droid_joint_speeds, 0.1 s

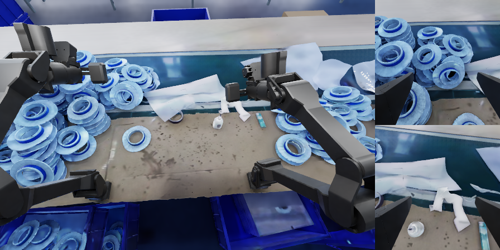R joints 9 60 53 -36 1 0, 310 -262 220, 73 11 -68, 15 -99 0, 86. L joints -1 71 73 -44 1 1, 353 301 283, 74 -2 -67, -3 -100 0, 86. Camera -98 -23 668, 50 -3 -87, -6 -100 0

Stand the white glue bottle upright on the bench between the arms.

[0.43, -0.38, -0.92, 0.41, 0.01, -0.01, 0.00, 0.00, 0.00, 0.00, 0.00, 0.00, 0.00, 0.00]
